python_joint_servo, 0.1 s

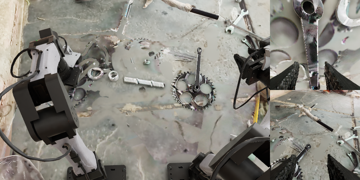R joints -47 84 56 -23 -61 -46, 340 -313 210, 85 37 -38, 39 -92 -1, 50. L joints 17 111 78 -59 0 32, 332 274 48, -3 0 -100, -27 -96 1, 42. Camera -12 27 865, 35 0 -94, -3 -100 -2
right.servo_j([-0.816, 1.460, 0.986, -0.399, -1.068, -0.798])
right.gripper.move(0.050)
left.servo_j([0.298, 1.939, 1.370, -1.021, -0.002, 0.567])
left.gripper.move(0.042)

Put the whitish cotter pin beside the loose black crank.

left.servo_j([0.196, 1.913, 1.498, -1.188, -0.009, 0.818])
